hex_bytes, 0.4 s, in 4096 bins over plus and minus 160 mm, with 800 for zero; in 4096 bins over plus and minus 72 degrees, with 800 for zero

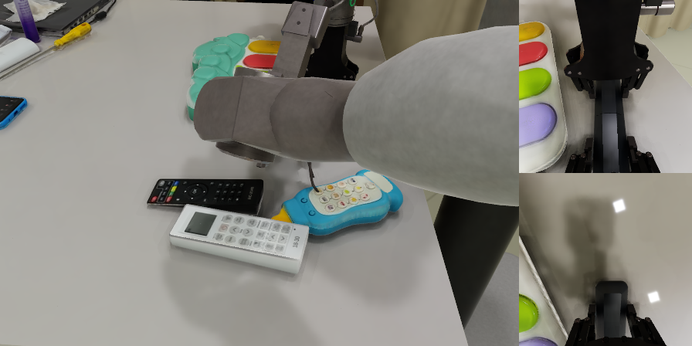R 108 398 660, 0 100 2, 91 0 -42, 37. L 75 404 589, 34 57 75, 91 0 -42, 40. Camera 417, 0 64 77, 100 -1 0

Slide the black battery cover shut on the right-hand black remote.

8197FF7F68078097FF420800800800800800800FFF
